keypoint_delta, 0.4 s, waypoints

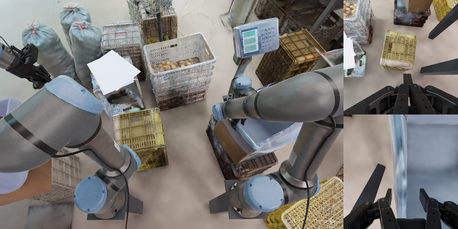R 359 1028 471, 15 95 -26, 88 0 48, 53. L -509 680 504, 45 89 1, 30 -14 -94, 1. Camera 1733, -2 88 47, 100 2 0

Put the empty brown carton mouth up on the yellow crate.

R502507498504500501496500497 L500500500501499496498500504
